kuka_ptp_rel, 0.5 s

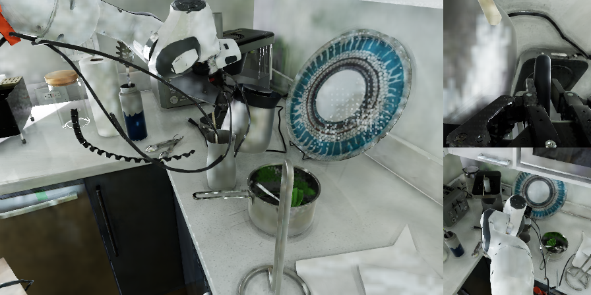R joints -14 19 13 -98 14 144 -21, 762 11 187, 46 20 -87, -18 98 13, 22. Camera 142 -562 545, 63 57 -52, 66 -75 -2

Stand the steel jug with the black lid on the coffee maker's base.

PTP_REL {A1 -2.02, A2 -3.28, A3 4.97, A4 -5.51, A5 8.94, A6 -0.67, A7 -17.09}
GRIP(0.0)
